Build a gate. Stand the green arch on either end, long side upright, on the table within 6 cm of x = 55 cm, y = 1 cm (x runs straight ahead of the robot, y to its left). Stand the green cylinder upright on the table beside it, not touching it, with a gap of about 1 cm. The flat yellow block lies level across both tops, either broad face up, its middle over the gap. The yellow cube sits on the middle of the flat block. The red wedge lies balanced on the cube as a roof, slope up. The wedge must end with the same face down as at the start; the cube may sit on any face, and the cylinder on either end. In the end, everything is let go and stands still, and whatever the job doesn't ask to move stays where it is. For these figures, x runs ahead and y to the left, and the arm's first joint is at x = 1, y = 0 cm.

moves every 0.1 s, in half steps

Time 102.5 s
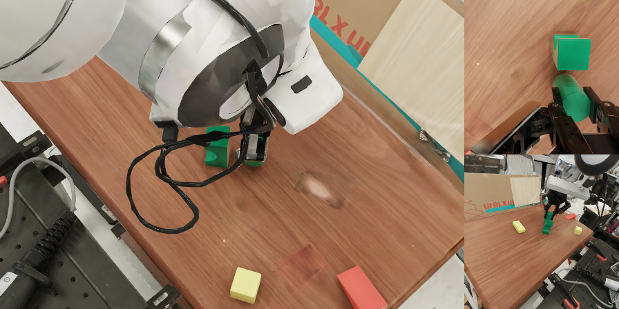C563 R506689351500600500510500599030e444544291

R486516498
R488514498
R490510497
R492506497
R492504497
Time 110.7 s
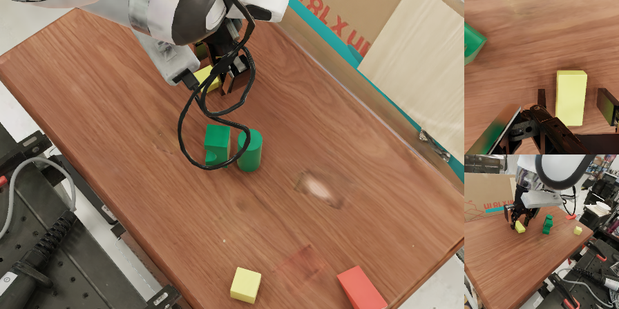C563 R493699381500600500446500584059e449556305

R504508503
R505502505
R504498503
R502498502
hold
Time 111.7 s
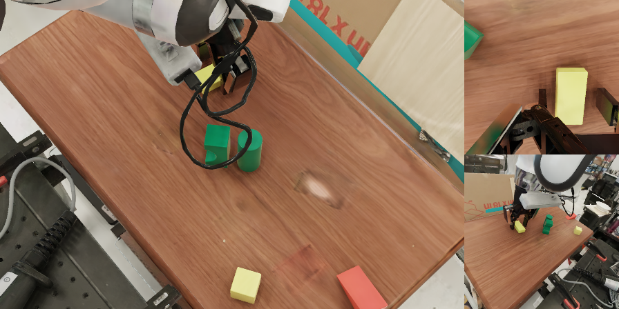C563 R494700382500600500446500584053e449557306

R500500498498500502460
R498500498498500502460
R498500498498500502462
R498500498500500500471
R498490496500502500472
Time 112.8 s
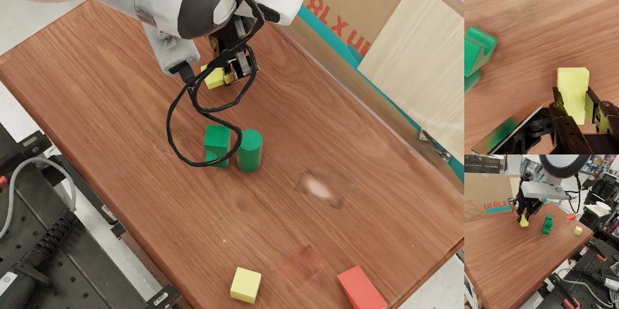C563 R498692378500600500463500593029e446552302

R495408408498552500490
R492422400498554500490
R491438396498554500490
R488458419500538500490
R486474421500534500490
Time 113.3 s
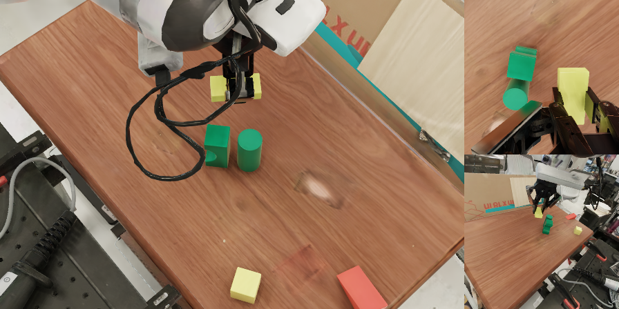C563 R500682364500600499492501600029e440543296

R487484429500532500490
R490488433502532500490
R491488445502526498490
R492490453504522498490
R493492461504518498490
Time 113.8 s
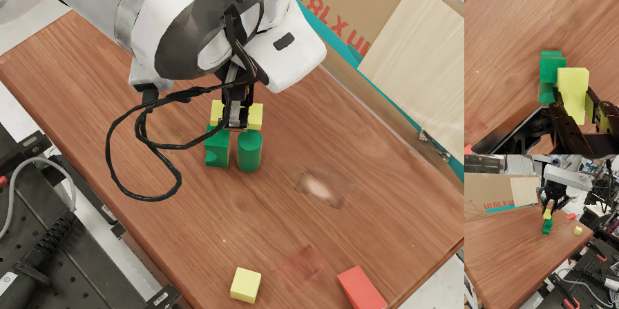C563 R501682355498600498508503600029e438541293

R492494467506516497490
R492496471506514497490
R491500477505510495490
R490502483503508496490
R490504487503506496490
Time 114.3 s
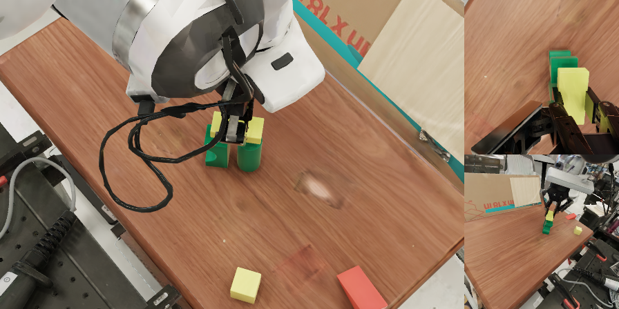C563 R501683352498600498514502599029e438540292

R491504489503504496490
R493504491503502496490
R493502493
R495502495
R495500495
R495500495
R495500495
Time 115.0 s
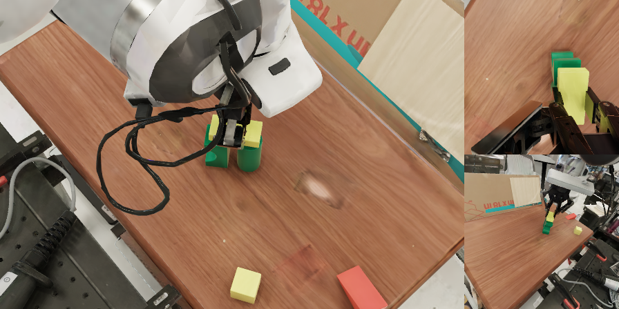C563 R501684351498600498515502599029e438540292

R495500495
R493500495
R495496495
R496494497
R496494497
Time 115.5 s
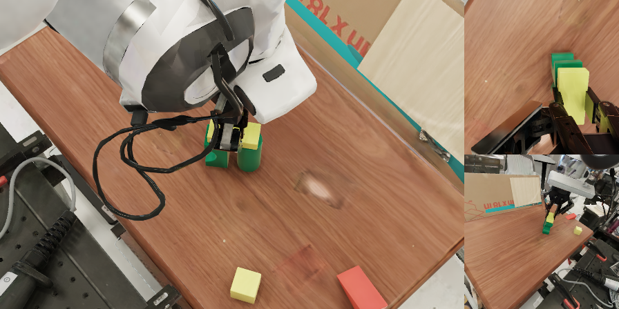C563 R500685351499600500515500599029e437540292

R498494498
R500494498
R502496500
hold
hold
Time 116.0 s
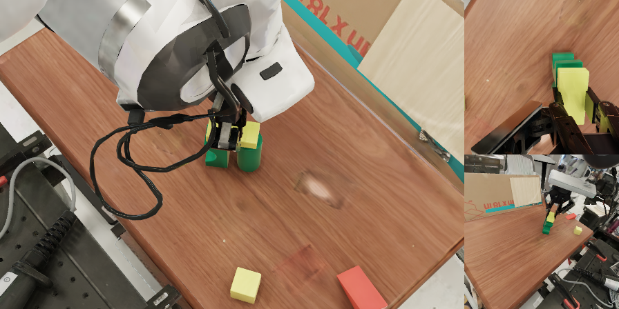C563 R500684351500600500515500599029e436539292

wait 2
R502504500
R502508500
R502510500
R502510502
R500510502500500502530
R500510504500500502530
R500498504500500502530
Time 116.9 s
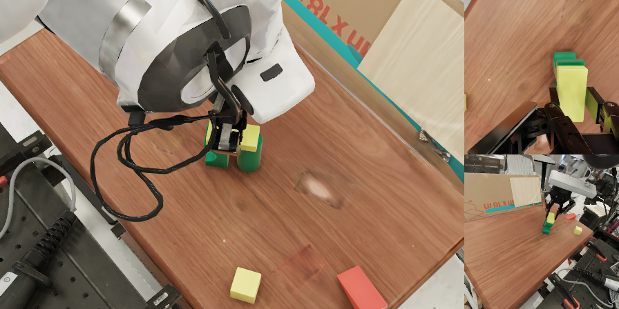C563 R500684350500600499515501599040e436539292

R500486502500500502523
R502460486500502502514
R504434469500504502506
R505434439500506502500
R501444413500506504500
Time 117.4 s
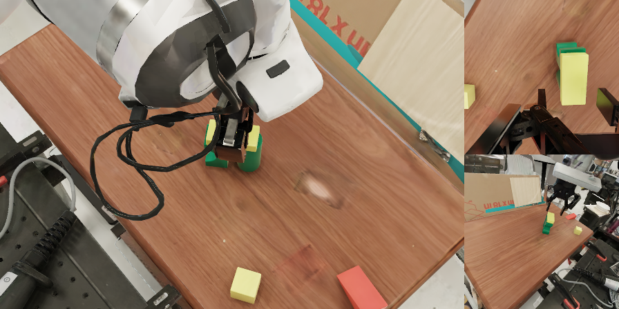C563 R502678347502600499519500598058e433537289

R495460398500506504500
R493480392500504504500
R493492392500504504500
R493498396502504504500
R495498428
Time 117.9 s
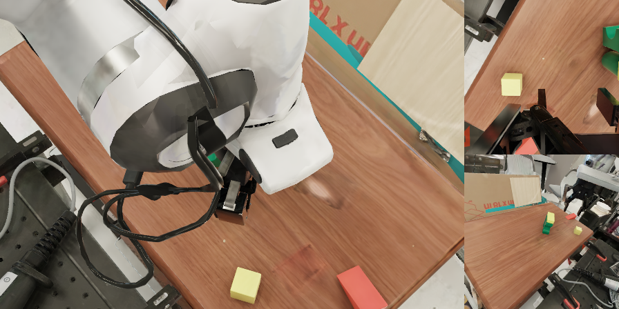C563 R503676328500600498524502597058e428532283

R498512436504502501500
R500526437
R502538433504502501500
R501534445
R505540455
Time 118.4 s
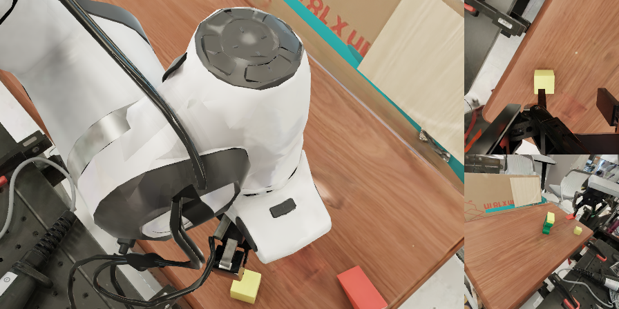C563 R503679316500600498528502596058e428532281

R506542467506498501500
R506544471504498501500
R507542475
R509538479504498500500
R510530485
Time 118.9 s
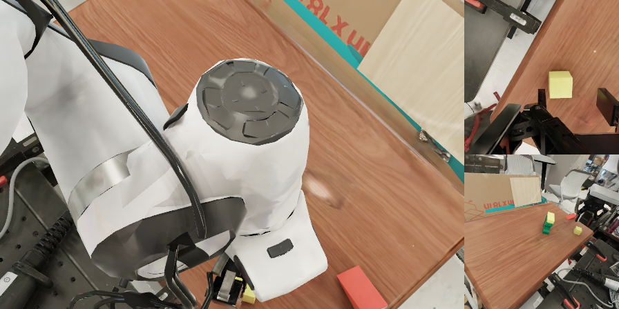C563 R503685310500600499530501595058e432534280

R508528487
R509526489
R509526491
R509526491
R507526493
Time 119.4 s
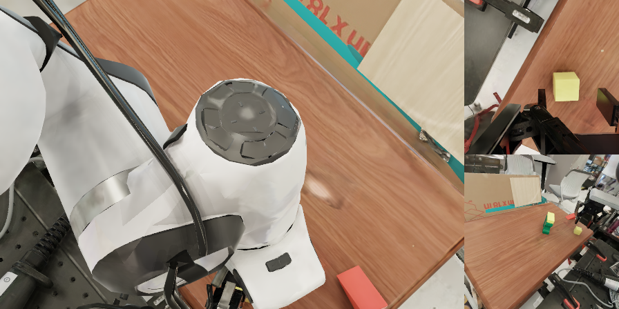C563 R503689309500600499531501595058e434535280

R507524495
R508520497
R508514497
R510510499
R510508499
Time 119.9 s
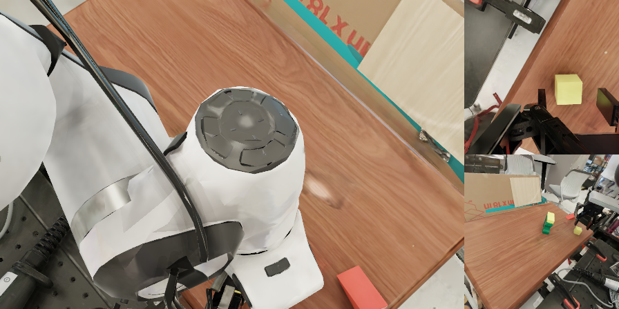C563 R503690309500600499530501595058e435536280

R510508499
R510508497
R508508499
R506506501
R505502505
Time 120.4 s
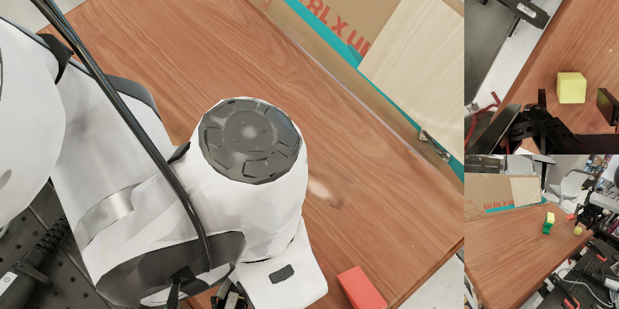C563 R504691308500600500528500596058e436537280

R503500506
R501498506
hold
hold
hold
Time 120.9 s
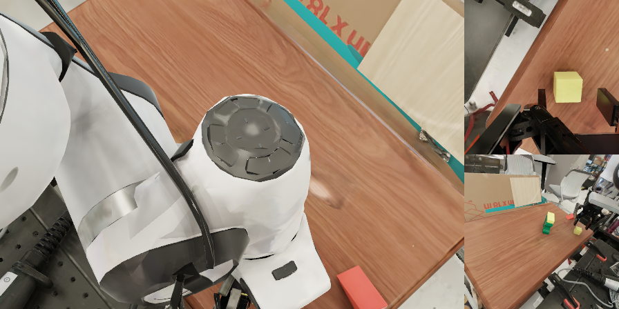C563 R504691308500600500528500596058e437537280

hold
R498510498
R498520498
R498528500
R500530500
R504522500
R506520499
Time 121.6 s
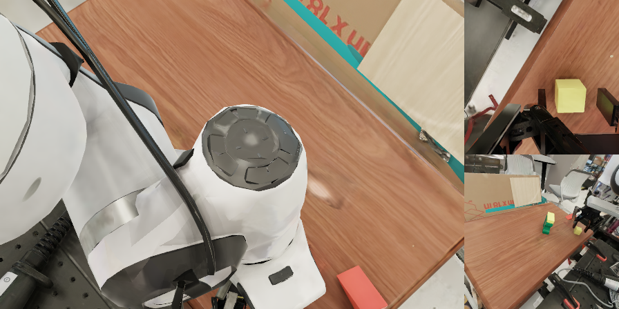C563 R503695309499600500528500596058e440539281

R508518497
R508520497
R506522497
R506518497
R506512499
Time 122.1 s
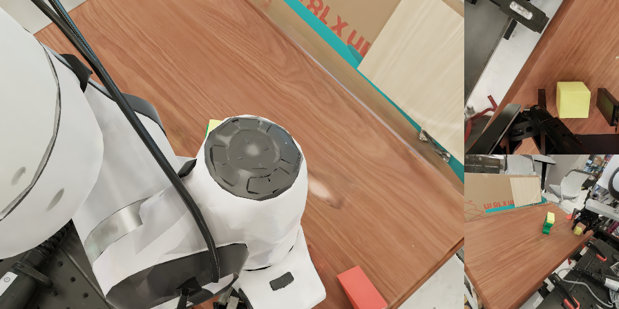C563 R503698308499600501527500596058e442540281

R506506499
R506504499
R504502500
R504502500
hold
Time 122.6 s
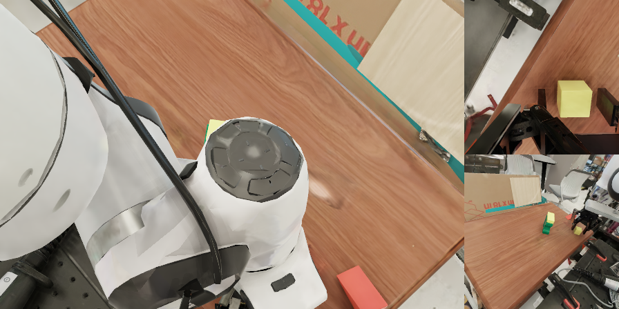C563 R504699308500600500527500596058e442541281

hold
hold
hold
hold
hold
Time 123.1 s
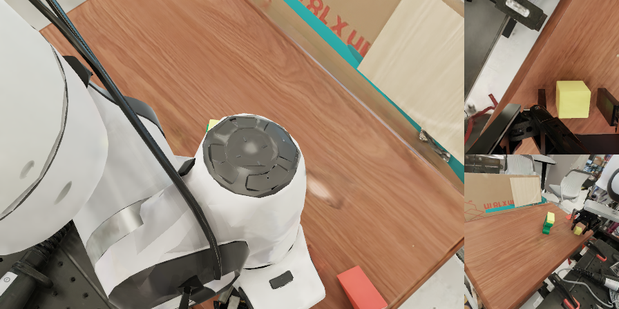C563 R504699308500600500528500596058e442541282

hold
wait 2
R500500500500502502460
R500500500500502502460
R500500500500502502460
R498500498500500502460
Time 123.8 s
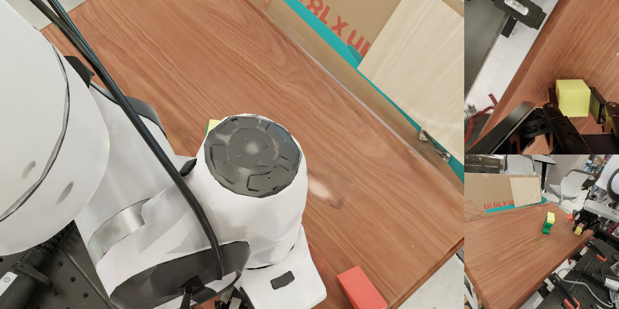C563 R504699309500600500529500596034e442541282

R498500498500500502463
R496500499500500502471
R496490502500500502471
R495478507500500502471
R494450531500498502490
R490420554500494502490
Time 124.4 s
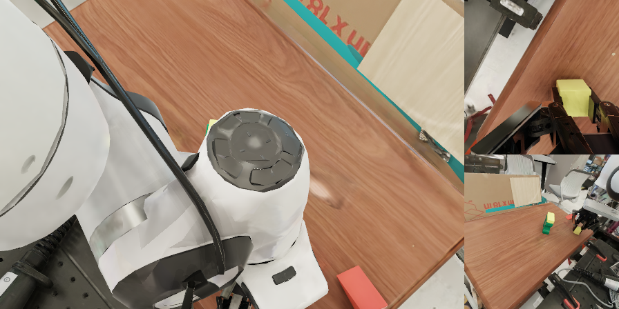C563 R505697311500600500528500596030e441540282

R486390580500492500490
R482372595500490500490
R478384597498490500490
R475404592498492500490
R476426582498494500490
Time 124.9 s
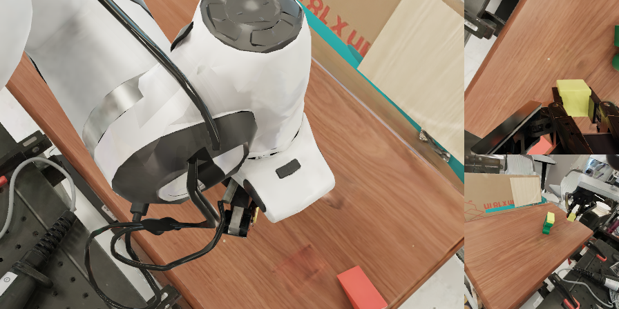C563 R504680328501600500522500598030e431534284

R478452581498494502490
R480470581
R484482579500496502490
R486490568
R489500558500496502490
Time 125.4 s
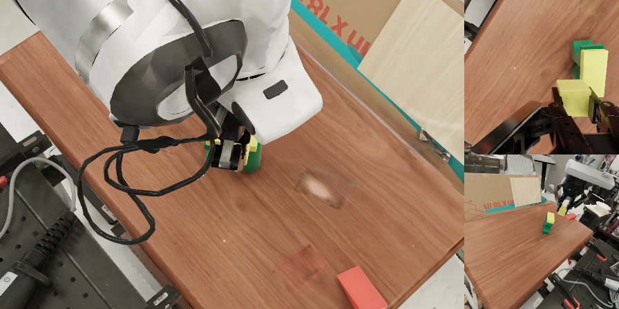C563 R501675343501600501518499598030e429534287

R492506547
R495508539
R496506533498498502490
R495504529
R496502521
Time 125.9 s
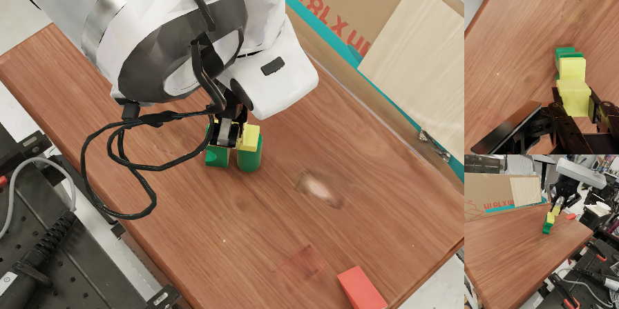C563 R500676349500600501517499598030e431535290

R498506512
R497510508
R497514504
R499514504
R499512506
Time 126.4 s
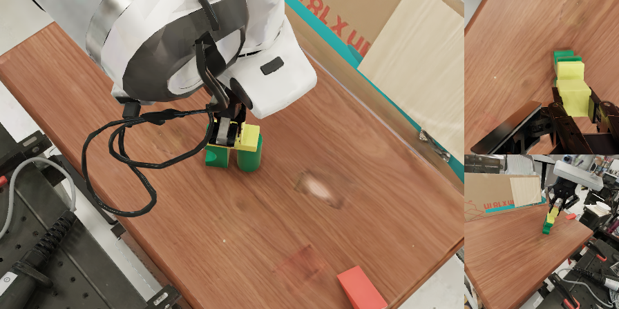C563 R499678350499600501517499598030e432536290

R501508506
R503504506
R503500506
R503500506
R503498506
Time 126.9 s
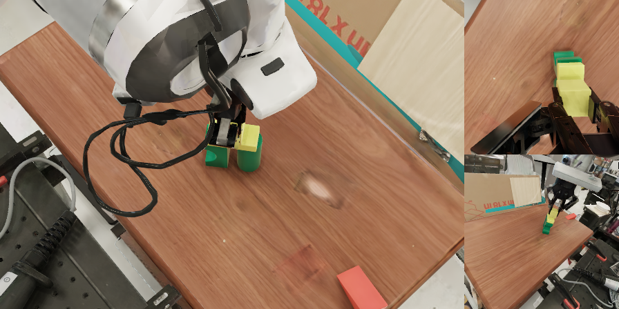C563 R499679350499600500517500599030e433537291

R502500504
hold
hold
hold
hold
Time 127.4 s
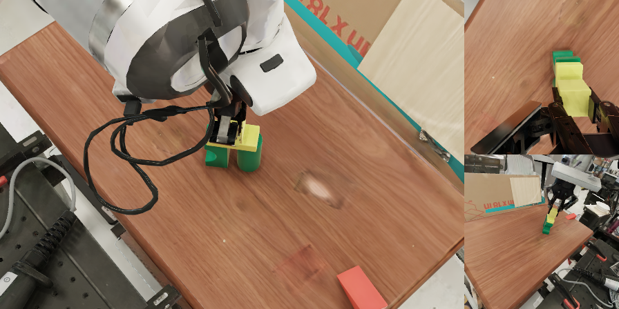C563 R500679350500600500517500599030e433537291

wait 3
R502504504
R505510505
R504510503500498500529
R502508504500498500529
R502494502500500500529
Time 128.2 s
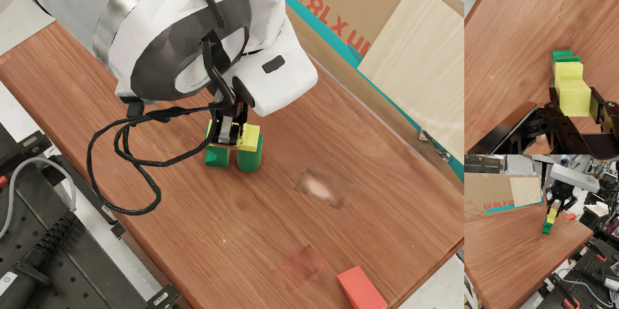C563 R500680351500600500516500599041e433537292

R502482502500500500522
R507450493500510500514
R508420485500518500505
R521408461498532502500
R531404438499542504500
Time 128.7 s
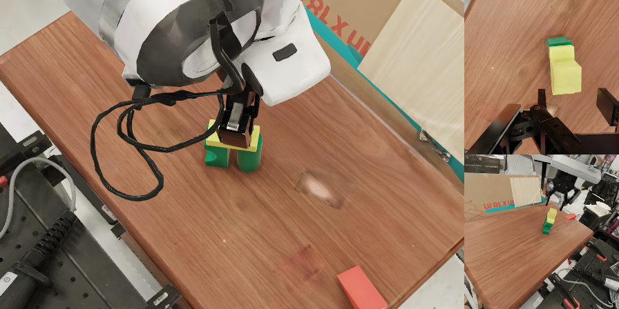C563 R505673350502600500526499597058e431536290

R539428423499544504500
R544456414500542504500
R538478419501538506500
R539492421501538508500
R539494425501538508500
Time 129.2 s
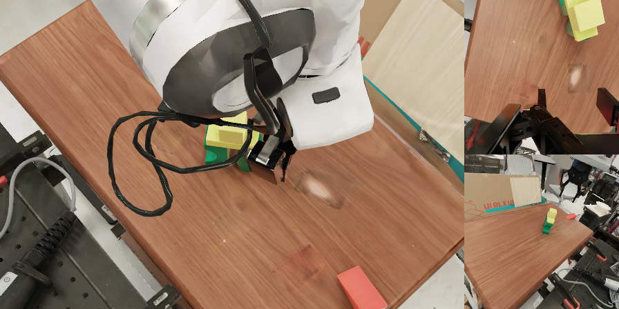C563 R516666335503600499549499587058e429534286

R542496432501536506500
R544508436503538506500
R545522438503538508500
R540530445503536508500
R538546449503536508500
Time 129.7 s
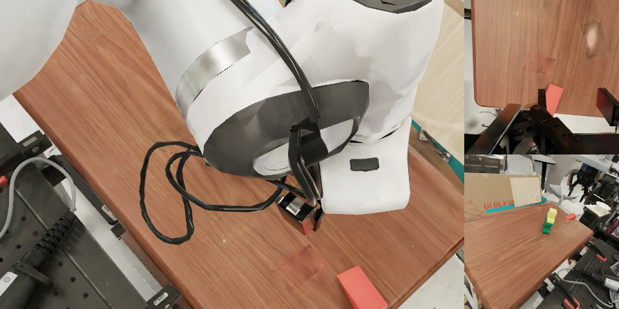C563 R525668321502600498567500574058e433536284

R539558453503536506500
R537562459505536505500
R541568461506536503500
R543568460506536503500
R542564463506534501500
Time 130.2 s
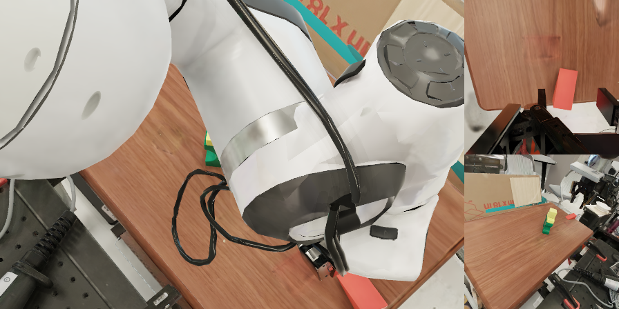C563 R532679312501600498582501558058e442541285

R533550474504526501500
R528542482504522501500
R523536487506520501500
R519532490506518501500
R517528490506516501500
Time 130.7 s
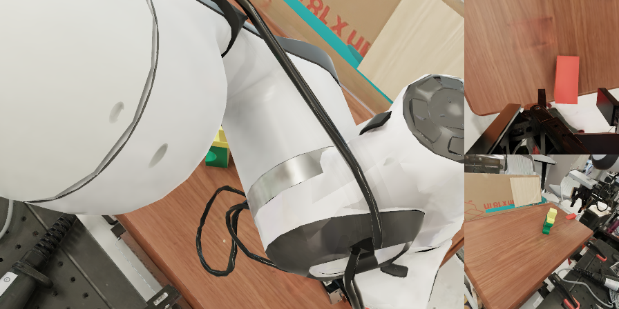C563 R537687307500600498588501548058e448546285

R513524490504514501500
R509518495506510501500
R506516497506508501500
R504518500506506501500
R504520500504506501500
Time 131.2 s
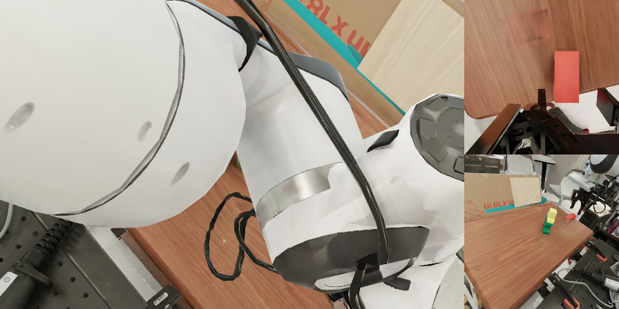C563 R538690305500600498590501544058e450549286

R502516502504506501500
R502514502504504501500
R502512502506504501500
R500508502506504501500
R500506502506504501500
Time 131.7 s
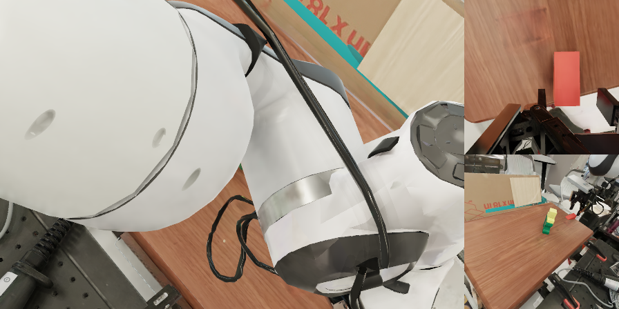C563 R539692305500600498590501543058e451550286

R500504502504504501500
R500502502504504501500
R500502502504502501500
hold
hold
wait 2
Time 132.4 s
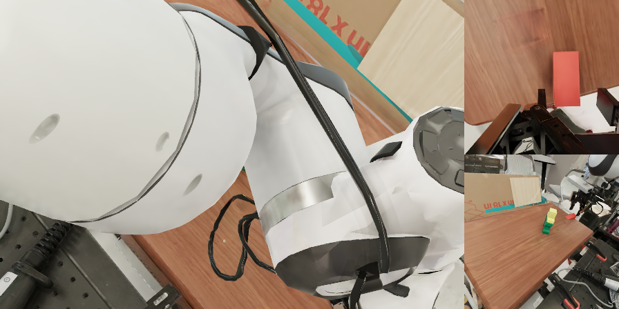C563 R539692305500600499591501541058e452550286

hold
R499500504
hold
hold
hold
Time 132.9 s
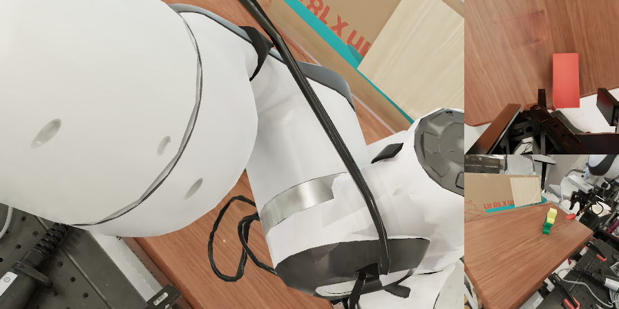C563 R539692306500600500591500542058e452550285

hold
hold
R498512498
R498522498
R500528500
R502528500
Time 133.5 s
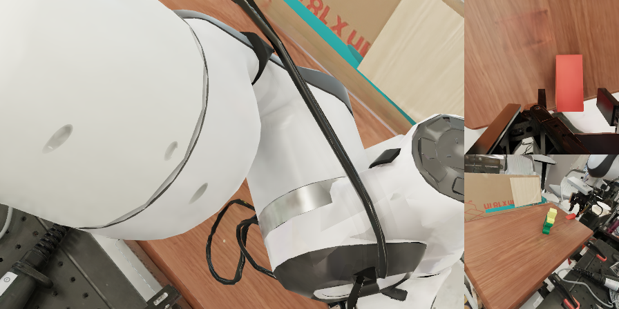C563 R538695305499600499591501543058e453551286

R504520501
R504518501
R504516501
R504518501
R504520501
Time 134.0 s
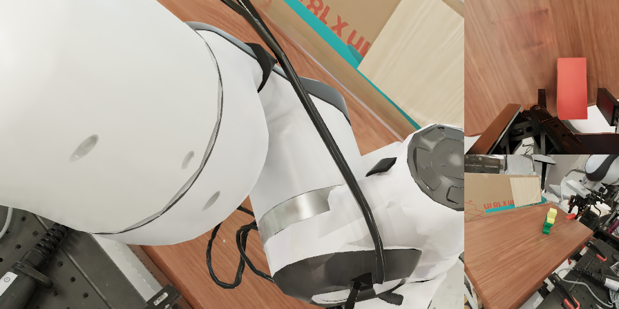C563 R538698305499600499591501542058e454553286

R504516501
R504510501
R504504501
R504500501
hold
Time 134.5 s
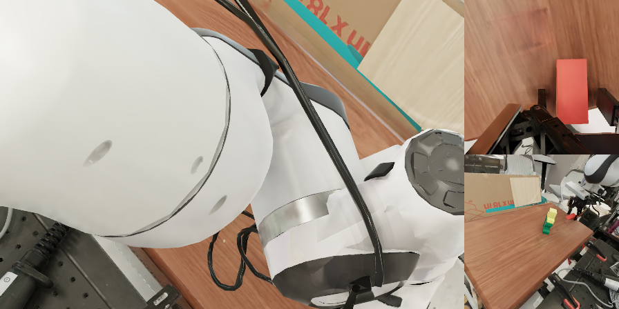C563 R539700306499600500591501542058e455554286

hold
hold
hold
hold
R498500500500500500460
R498502500500500500460
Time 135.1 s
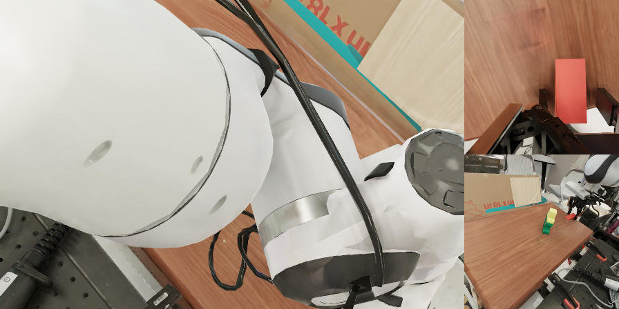C563 R539700306500600500591500542052e455554286

R498500500500500500460
R498500500500500500460
R498500500500500500463
R498500500500500500470
R496492502500498500470
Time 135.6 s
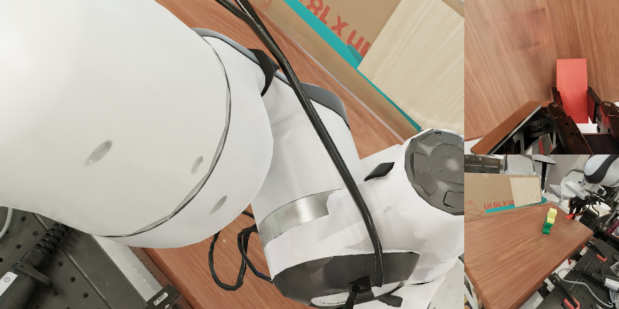C563 R539700306500600500591500542031e455554286

R495482505500496500470
R482456518500486500490
R470432532500476500490
R452406548500464500490
R430390557498456502490
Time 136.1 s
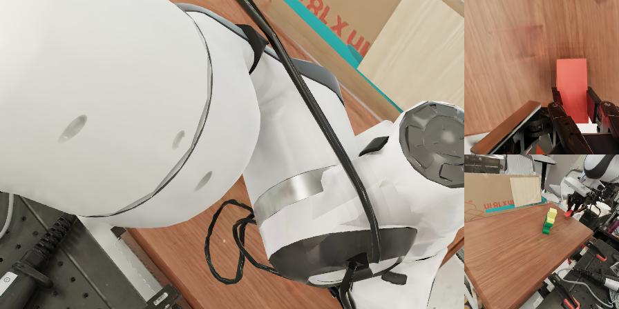C563 R538694312501600502585498553031e452551287

R416382557496450502490
R410382553494448503490
R407386548492448503490
R407392544492448503490
R409412544492450503490
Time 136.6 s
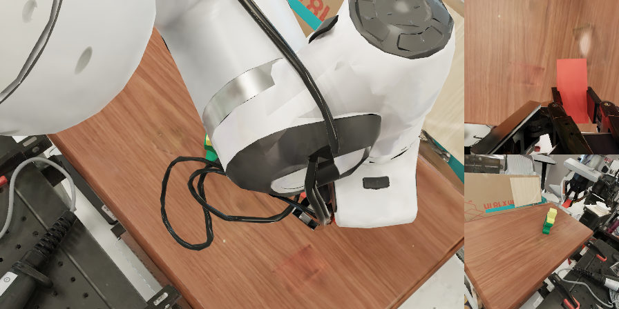C563 R527676327501600503563497577031e440540287

R413432543492452501490
R425454529492462501490
R425472531492464501490
R426482535492462501490
R429486533492464501490
